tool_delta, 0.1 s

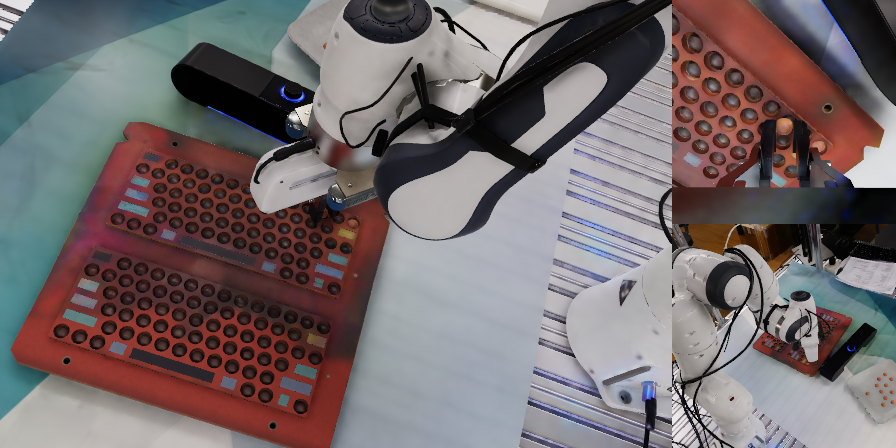R 108 696 401, -1 100 -1, 89 1 46, 15. Camera 733, 15 87 48, 98 -18 0

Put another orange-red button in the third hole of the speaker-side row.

R501503500499500500496
